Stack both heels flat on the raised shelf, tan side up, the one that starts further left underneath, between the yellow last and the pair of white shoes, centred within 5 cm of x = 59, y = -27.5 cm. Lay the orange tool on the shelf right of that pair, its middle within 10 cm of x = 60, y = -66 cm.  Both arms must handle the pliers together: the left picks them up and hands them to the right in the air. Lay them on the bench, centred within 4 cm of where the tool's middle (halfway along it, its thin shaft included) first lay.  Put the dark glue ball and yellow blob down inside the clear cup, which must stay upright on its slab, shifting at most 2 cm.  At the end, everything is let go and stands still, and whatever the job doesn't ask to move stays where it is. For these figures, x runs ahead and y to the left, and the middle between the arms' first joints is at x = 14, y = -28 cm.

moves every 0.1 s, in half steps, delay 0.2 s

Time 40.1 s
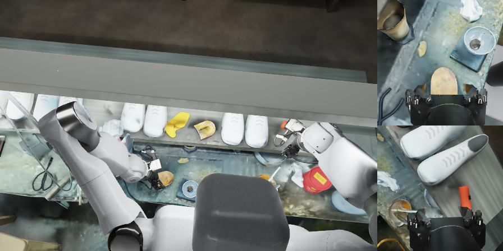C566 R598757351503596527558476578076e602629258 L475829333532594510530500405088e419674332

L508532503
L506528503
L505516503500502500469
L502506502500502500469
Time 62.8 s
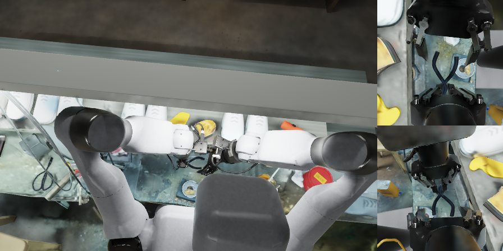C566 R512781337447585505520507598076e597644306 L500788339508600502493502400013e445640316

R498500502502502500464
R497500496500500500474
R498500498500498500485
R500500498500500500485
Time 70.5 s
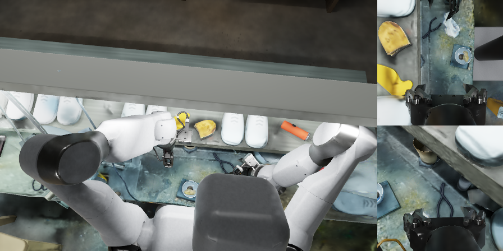C566 R551816344466587536572499569087e603664321 L487772343508600502493502400088e436631297

hold
hold
hold
hold
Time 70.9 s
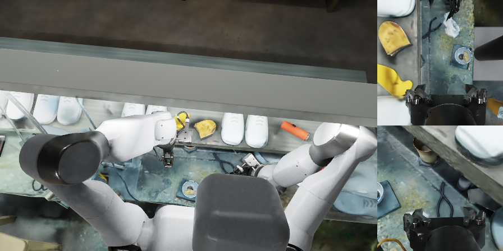C566 R551816344466587536572500569087e603664321 L487772343508600502493502400088e436631297

hold
hold
hold
hold
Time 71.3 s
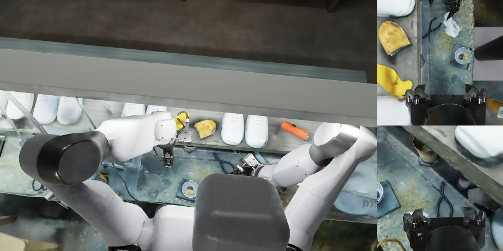C566 R551816344467587536572500569087e603664321 L487772343508600502493502400088e436631297

hold
hold
hold
hold
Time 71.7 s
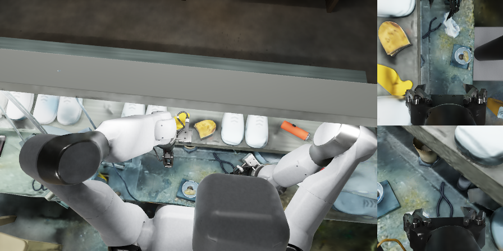C566 R551816344467587536572500569087e603664321 L487772343508600502493502400088e436631297

done
